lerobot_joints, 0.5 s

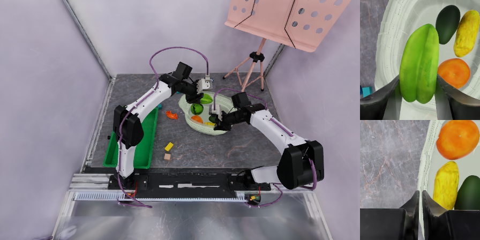R joints 14 80 56 -44 -43 -59, 254 -142 126, 8 73 -68, 99 -13 -2, 4. L joints -35 120 113 -42 34 47, 395 -65 194, 12 -77 -62, -98 0 -19, 39. Camera -111 13 855, 49 3 -87, 1 -100 -3
{"right_j1.pos": 14.1, "right_j2.pos": 80.3, "right_j3.pos": 56.2, "right_j4.pos": -44.4, "right_j5.pos": -42.9, "right_j6.pos": -58.9, "right_grip.pos": 5, "left_j1.pos": -35.4, "left_j2.pos": 119.9, "left_j3.pos": 113.3, "left_j4.pos": -42.3, "left_j5.pos": 33.8, "left_j6.pos": 46.9, "left_grip.pos": 45}

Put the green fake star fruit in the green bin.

{"right_j1.pos": 14.1, "right_j2.pos": 80.3, "right_j3.pos": 56.2, "right_j4.pos": -44.4, "right_j5.pos": -42.9, "right_j6.pos": -58.9, "right_grip.pos": 0, "left_j1.pos": -19.1, "left_j2.pos": 100.6, "left_j3.pos": 97.1, "left_j4.pos": -53.2, "left_j5.pos": 43.5, "left_j6.pos": 60.2, "left_grip.pos": 37}
